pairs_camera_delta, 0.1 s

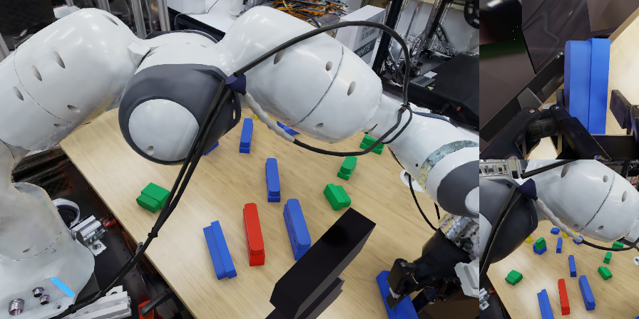R 305 265 585, -32 82 47, -95 -24 -21, 51. Camera 624, 0 -74 -68

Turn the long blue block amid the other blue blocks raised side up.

position x=-2 y=-1 z=+1 rotation rx=+0.2 ry=+0.1 rz=+0.3 grip=+1
